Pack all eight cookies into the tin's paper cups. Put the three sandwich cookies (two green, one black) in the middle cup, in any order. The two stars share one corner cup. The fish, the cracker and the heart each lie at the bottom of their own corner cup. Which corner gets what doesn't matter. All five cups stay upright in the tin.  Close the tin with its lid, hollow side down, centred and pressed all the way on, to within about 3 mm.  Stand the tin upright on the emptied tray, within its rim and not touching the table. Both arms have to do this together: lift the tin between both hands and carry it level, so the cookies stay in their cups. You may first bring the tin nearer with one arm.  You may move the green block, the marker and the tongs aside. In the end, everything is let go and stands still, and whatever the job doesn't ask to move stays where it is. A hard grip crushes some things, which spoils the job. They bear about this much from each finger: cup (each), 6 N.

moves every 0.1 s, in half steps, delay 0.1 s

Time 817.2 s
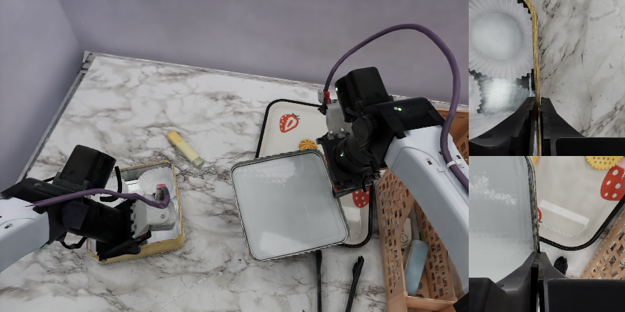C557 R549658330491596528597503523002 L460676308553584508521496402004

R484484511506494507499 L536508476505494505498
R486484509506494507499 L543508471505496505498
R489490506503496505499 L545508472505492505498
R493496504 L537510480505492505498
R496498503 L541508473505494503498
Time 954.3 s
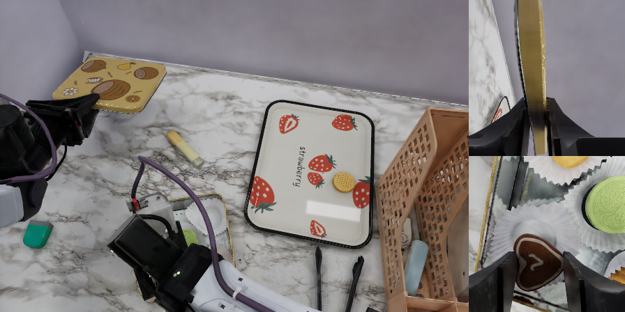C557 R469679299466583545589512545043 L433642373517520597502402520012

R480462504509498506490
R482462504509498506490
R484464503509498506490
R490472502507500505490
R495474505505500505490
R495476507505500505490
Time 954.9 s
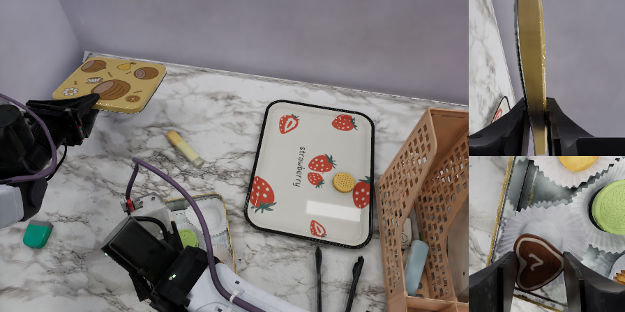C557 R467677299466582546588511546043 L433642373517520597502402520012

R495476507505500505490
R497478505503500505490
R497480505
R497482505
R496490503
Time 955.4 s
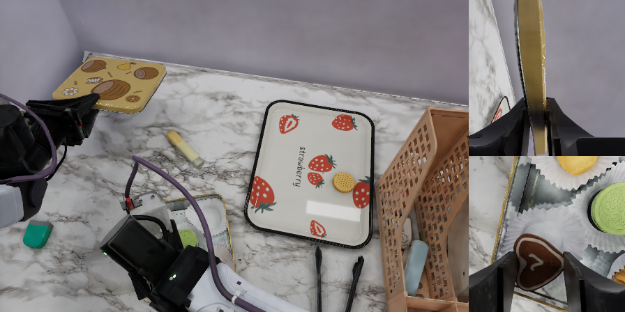C557 R466675299465581547588512546043 L433642373517520597502402520012

hold
R500506500
R502506500
R502506500
R502506500
R502506500
R502506500
R502506500
R502506500
R502506500
R500520498497498496490
R497534496497498495490
R497544495496498493490
R499554496494498491490
R501558496494498489490
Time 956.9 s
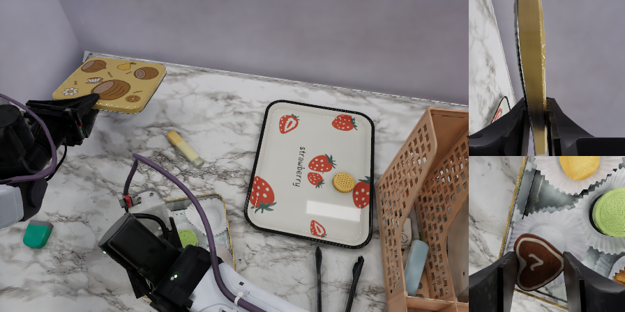C557 R466674300463580548588513546043 L433642373517520597502402520012

R501556496494498489490
R499542496494500491514
R499530496496500493507
R499524496497500495505
R503526493497500495500
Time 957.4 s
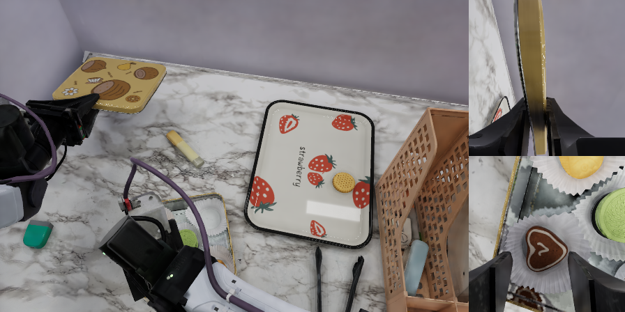C557 R465678300465581547588512546051 L433642373517520597502402520012

R503530493496500493500
R503528493496500493500
R503524495497500495500
R503480495502500502515
R503438495506500509515
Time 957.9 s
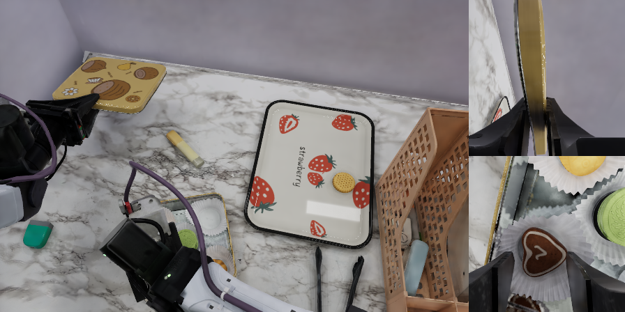C557 R466682299467583546588510546051 L433642373517520597502402520012

R521396504511504516511
R539364510515506522505
R566384525513510516500
R583416538510514510500
R598462550507516503500
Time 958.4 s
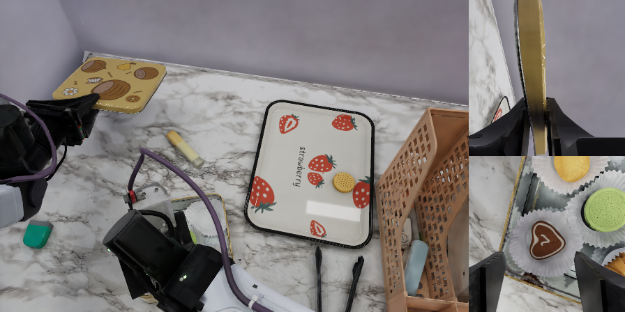C557 R469666301461576551588515545064 L433642373517520597502402520012

R583496536502512498500
R578502531502510498500
R574488534506510501500
R581476539509512502500
R566470535509510504500
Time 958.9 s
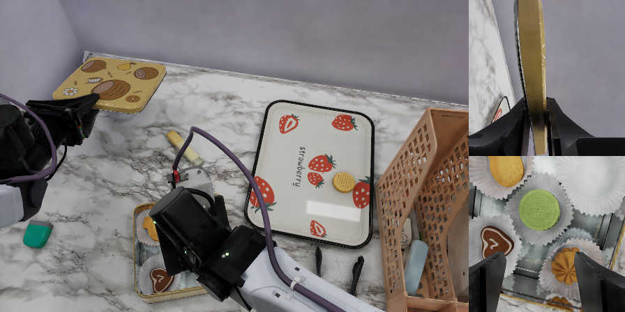C557 R484668308469578554593512536064 L433642373517520597502402520012

R567468539511510504500
R571474539511510504500
R584482540509512502500
R568480533509510502500
R571476537509512504500
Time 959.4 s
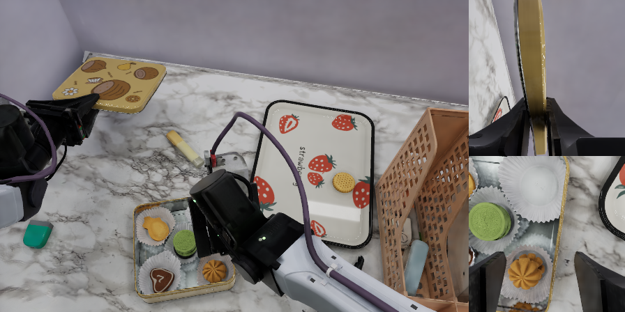C557 R498667316475577558596510528064 L433642373517520597502402520012

R570478535511512504500
R581480537511512502500
R568478531509510502500
R571478537511512502500
R570478535511512502500
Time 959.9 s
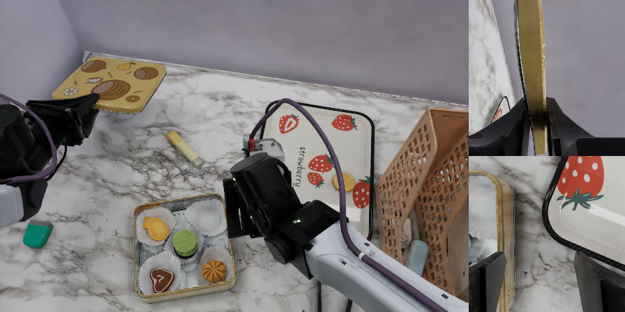C557 R510667323481576562598508519064 L433642373517520597502402520012

R579480537511512502500
R567480529511510502500
R570480533511512502500
R570480533511512502500
R579480539513512502500
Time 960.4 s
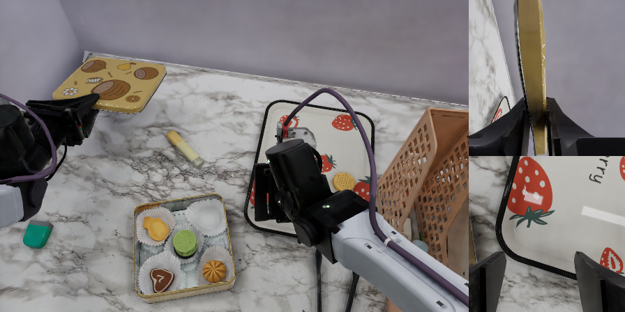C557 R524668330489575565599507509064 L433642373517520597502402520012

R568482531511510502500
R572488532510510500500
R568494531508510498500
R575498536508512498500
R561502528506510499500
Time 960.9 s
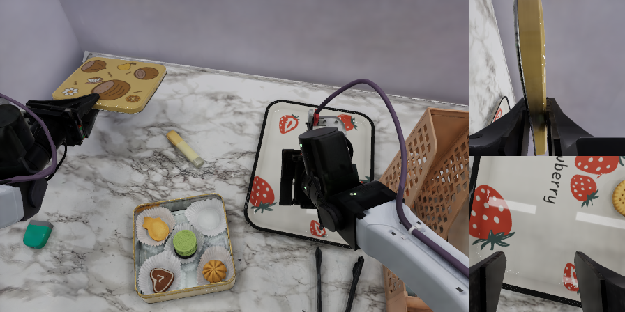C557 R537667337495573569600506501064 L433642373517520597502402520012

R568514533504510497500
R567524537501510496500
R572530541501510496500
R559520539504508497500
R553508538506508499500
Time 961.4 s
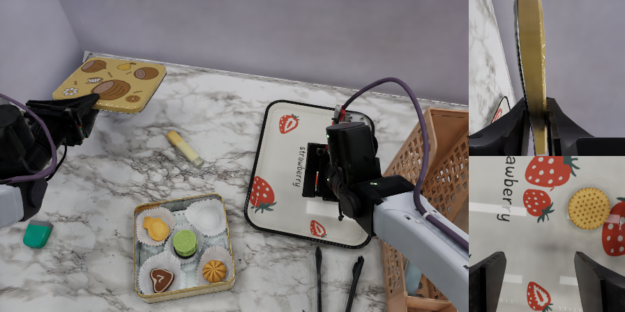C557 R551672342504574567600503492064 L433642373517520597502402520012

R541500539506506501500
R534498538506506501500
R533502532504506501500
R532504526504506501500
R527502523504504501500
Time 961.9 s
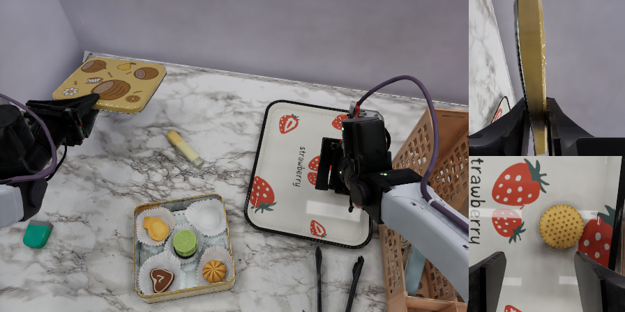C557 R558675347508574567599501486064 L433642373517520597502402520012

R523498522504504501500
R520496520504502501500
R520496520506502501500
R522498520504504501500
R518498517
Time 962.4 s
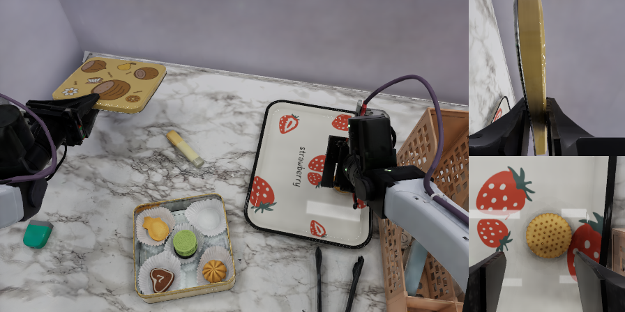C557 R561676349510575566599501484064 L433642373517520597502402520012

R513496516
R509492513
R508490511
R508490511
R508492511
R506492509
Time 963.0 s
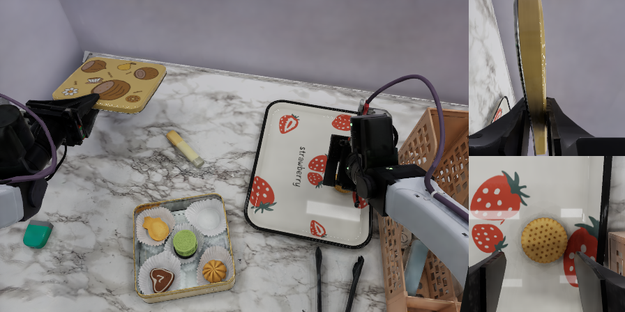C557 R563677350511575566598501483064 L433642373517520597502402520012

R504492507
R499494506
R499496504
hold
hold
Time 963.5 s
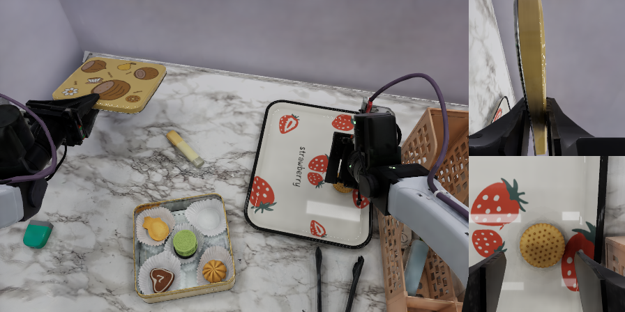C557 R563676351510573567598502482064 L433642373517520597502402520012

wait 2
R500518500496500499500
R500532502494500499500
R501542504492500500500
R502536500492500500500
R502528500494500499500
R502518502
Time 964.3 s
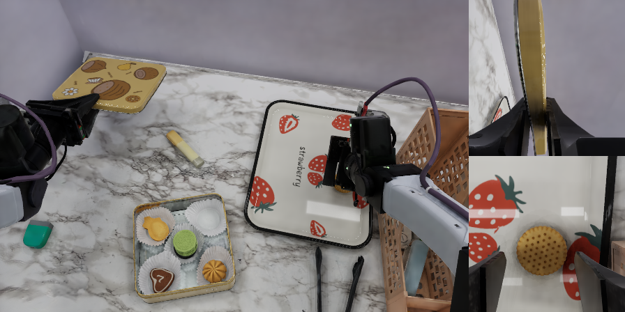C557 R564682352510576565598501483064 L433642373517520597502402520012

R501518504496500499500
R500522502
R500524502
R502526498494500499500
R502520500
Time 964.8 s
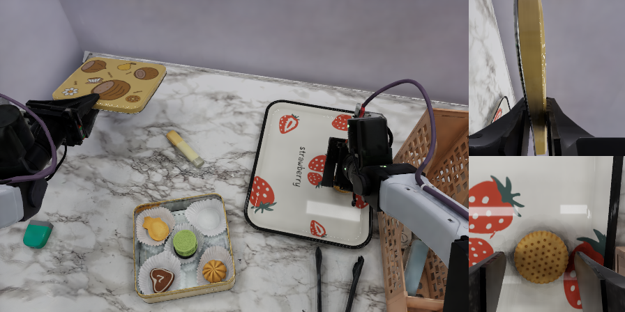C557 R564685352511577563598501483064 L433642373517520597502402520012

R502514500
R502508498
R500504498
R500504498
R500504498
R499506496
R499506496
R499504496
R499504496
R499504496
R501504496
R501504496
R501504496
R500504498498500500472
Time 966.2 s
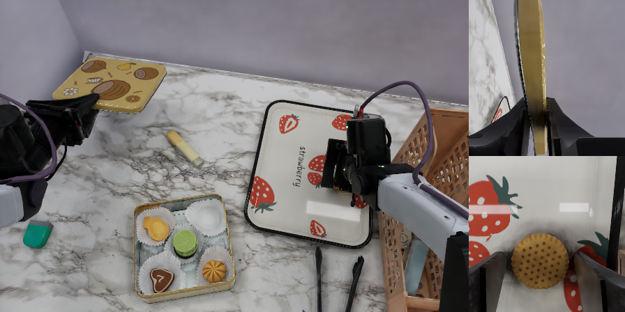C557 R564686353511577563598500483064 L433642373517520597502402520012

R499504496498500500472
R500504498498500500480
R499504496498500500490
R499504496498500500490
R499504496498500500490
R499480496502500502490
R499458496506500501490
R499436496513500502490
R499416494517500503490
R477376488519504502490
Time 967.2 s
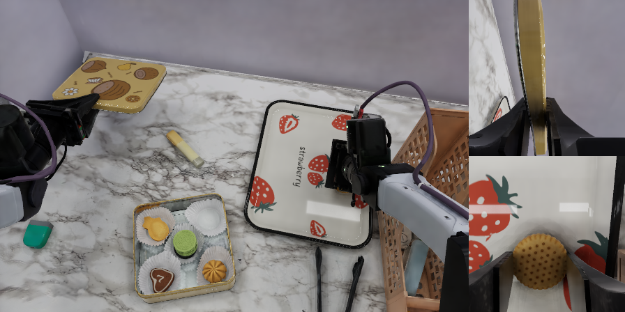C557 R564686353511577563599500483048 L433642373517520597502402520012

R454344483521510502490
R419344474516510501490
R427376480514508499490
R415392472510508500490
R428428466504510497490
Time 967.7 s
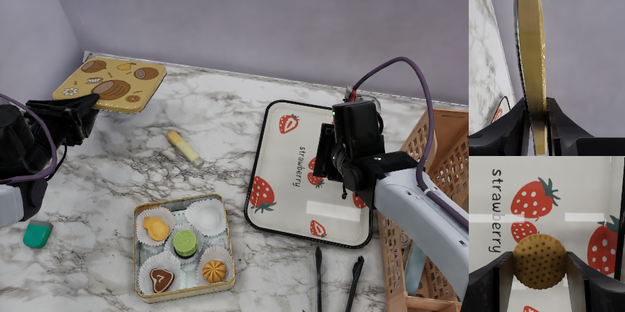C557 R552667350509573568599502484048 L433642373517520597502402520012

R425442464501512494490
R416448466501508494490
R438458474501508496490
R444472475501510494490
R443488473498510490490
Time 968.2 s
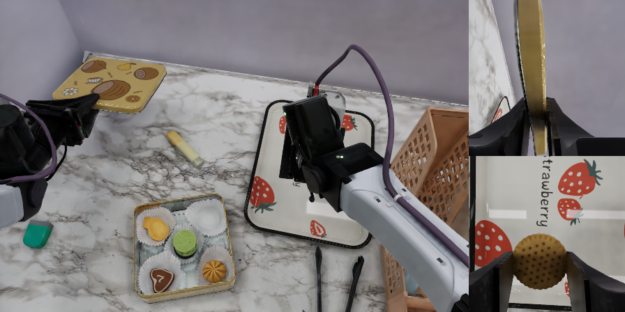C557 R536660345510573567599500485048 L433642373517520597502402520012

R429494470496508489490
R438492474498506490490
R440488474500506490490
R443486473502508489490
R433484473504508489490
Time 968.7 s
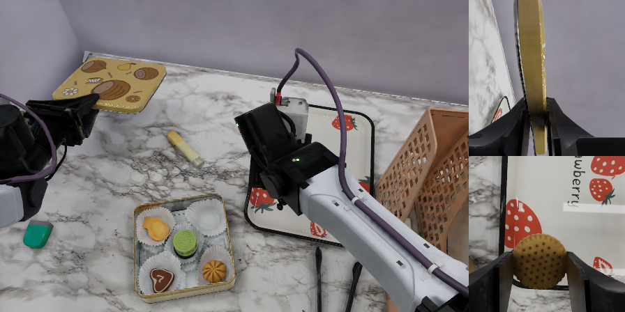C557 R523661341512575565599495486048 L433642373517520597502402520012

R442486475504506491490
R441488471504506489490
R443486473506508489490
R434482475508508488490
R446486474508506488490
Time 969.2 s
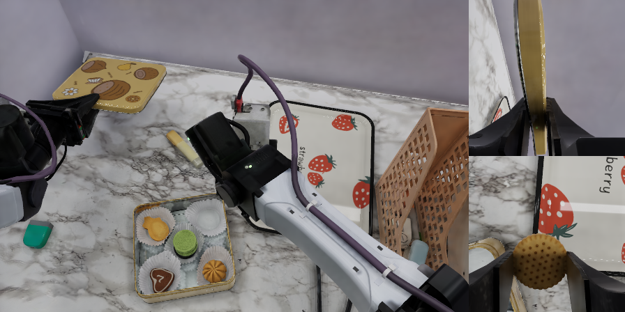C557 R508660337514575565599491488048 L433642373517520597502402520012

R445490470506502491490
R447494470507498493490
R435492472509494496490
R451490479508496498490
R460508484505498495490
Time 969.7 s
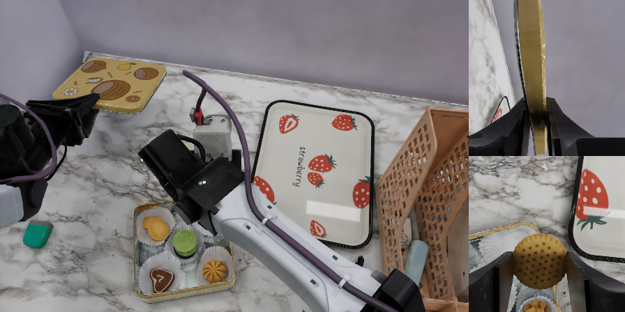C557 R494662332512574566599489494048 L433642373517520597502402520012

R474520491503502493490
R481528496502502491490
R486524491502502491490
R490518492503502493490
R495506495505504495490
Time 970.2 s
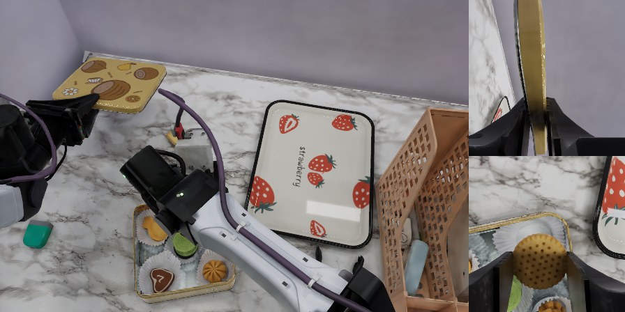C557 R488669330512576564599486497048 L433642373517520597502402520012

R498504498505504495490
R498506500505504495490
R498506500505504495490
R498502500505504495490
R496500501507504494490
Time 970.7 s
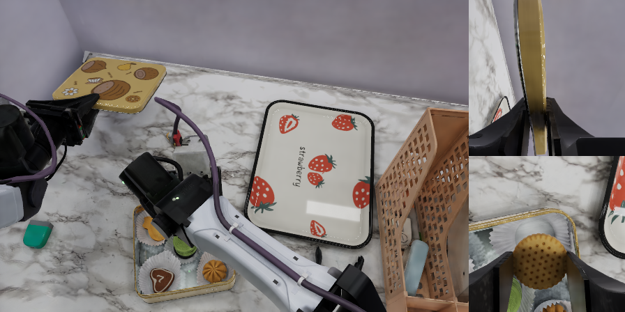C557 R488674329514577563599483498048 L433642373517520597502402520012

R496496503507504496490
R498490500507504496490
R498486500507504496490
R498482500508504498490
R498482500508504498490
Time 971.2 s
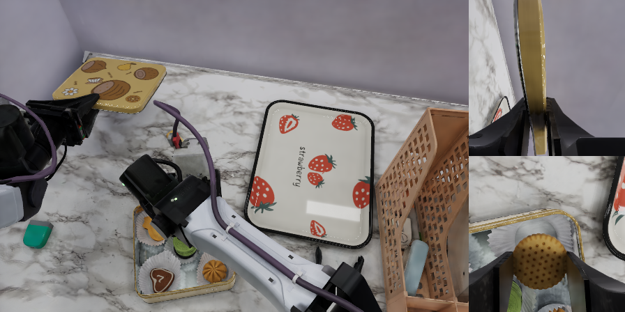C557 R488676329515577562598483498048 L433642373517520597502402520012

R500484500507504496490
R500484500507504496490
R500486500506504499490
R502492500
R504498499
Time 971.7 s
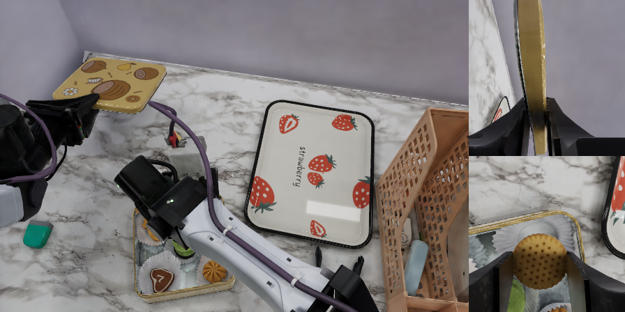C557 R487674329516575564598482496048 L433642373517520597502402520012

R504500499
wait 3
R502512502498500498490
R503526504497500496490
R505536505495500495490
R505544505494500493490
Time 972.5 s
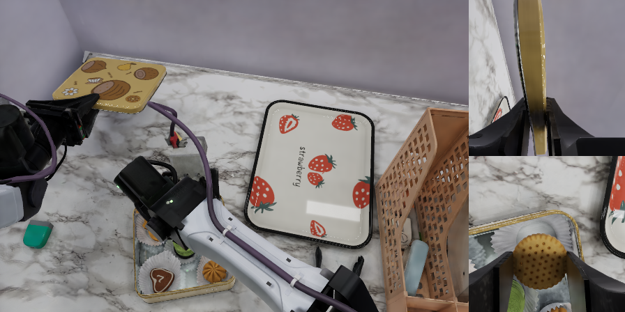C557 R488674329517574565598481495048 L433642373517520597502402520012

R503542505495500495490
R502532508
R502516508498500498514
R500508510500500500507
R500506510500500500505
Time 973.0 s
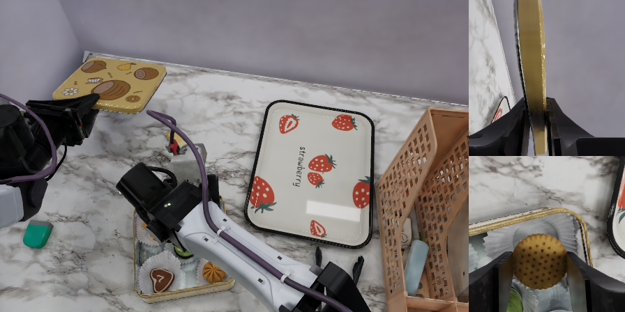C557 R488680329519576562598478496048 L433642373517520597502402520012

R502508508
R502508508
R504508507
R504508507
R505478503503500504500
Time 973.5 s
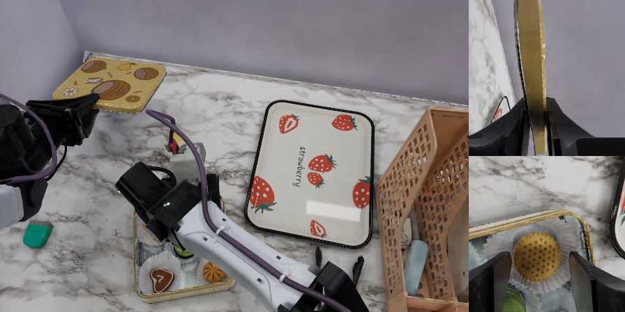C557 R488680329519576563598479496054 L433642373517520597502402520012

R502446502506500507500
R501416494511498512530
R503390487513498514530
R505370483514496518522
R505364473515486522500 L505500497500506500490
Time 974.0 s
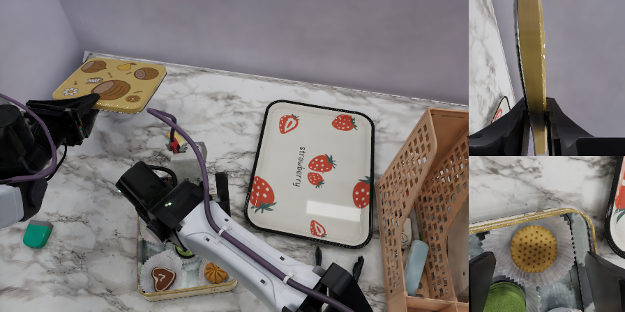C557 R488676329518575564598480496083 L433642373517520597502402520012

R506380458510474520500 L511502492500512500490
R503404444506460521500 L518504486500520500490
R486412444503450526500 L523506481500528502490
R477420446508444527500 L529510474500538502490
R471422447510442529500 L538514466500546502490
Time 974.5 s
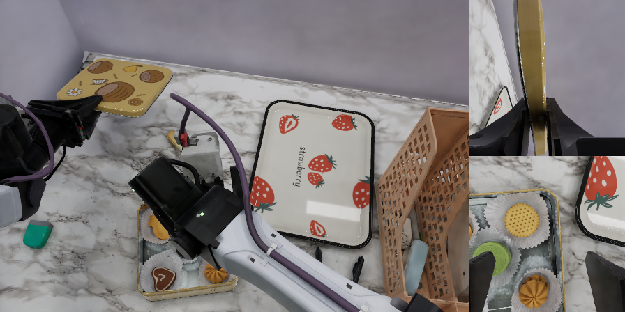C557 R493659321503574568599488508084 L435642371525519595503402519012

R471426447514440528500 L545518462498552502490
R470424445518440527500 L549522459498556502490
R470424445522440528500 L551520459498558502490
R470422445524440528500 L551518459500560502490
R468424445528440527500 L550514457500560502490
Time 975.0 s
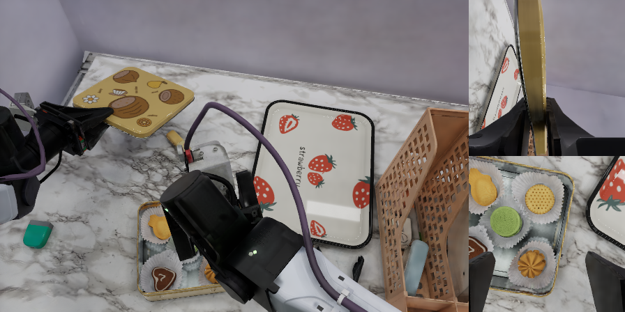C557 R493650312476570568594497535084 L442644365550519584508402518012

R469424447530442527500 L548516456500558502490
R469440459525454521500 L536516464498544500490
R470444461524456520500 L530516467498540500490
R468448464524460520500 L527516470496536501490
R476456460522460518500 L525516471496536501490
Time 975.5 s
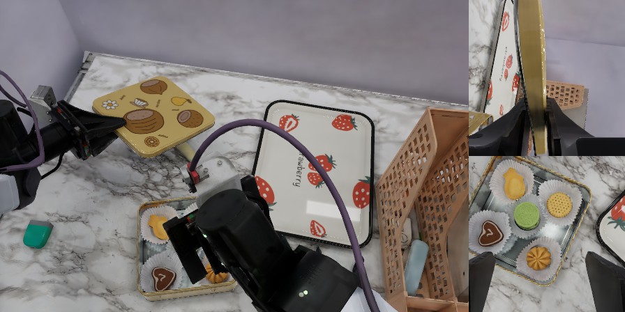C557 R493642305455559567583500556084 L449645360571518568512402513012

R476454464520466516500 L521516475496530499490
R474454473516472517500 L521518475494528499490
R476462480513480514500 L521518475494526499490
R480474482509484513500 L521516475494528499490
R482480481508486509500 L521514475494528499490
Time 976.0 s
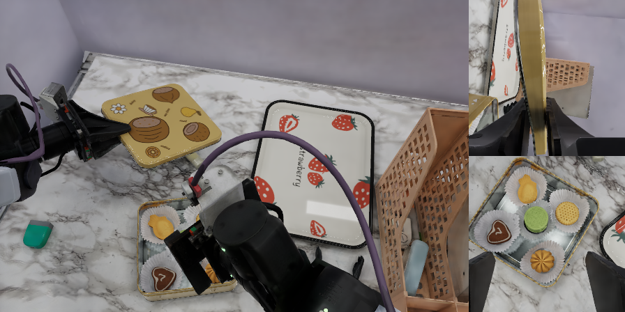C557 R492639302447553566577499564084 L452646357579518558514402510012

R484482481506486509500 L521516475494528499490
R484480481506486509500 L520516478491524498490
R485480485506488509500 L516516478491518498490
R488482490506492507500 L513514483491514498490
R491488496503496505500 L509512486491510498490
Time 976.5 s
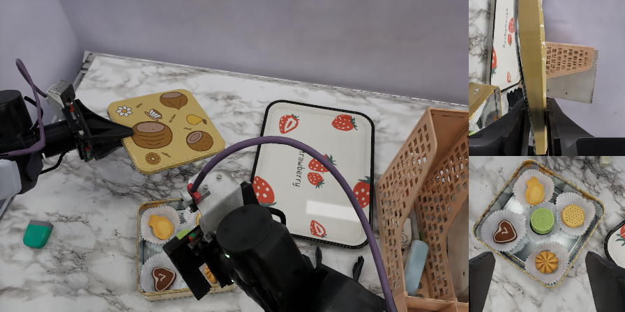C557 R491637300442550564574500567084 L454646355584518551516402508012

L510510488493510497490
R500506500 L510510490493510497490
R502506502 L508508490493508497490
R502506502 L505506493496506499490
R502506502 L501502496
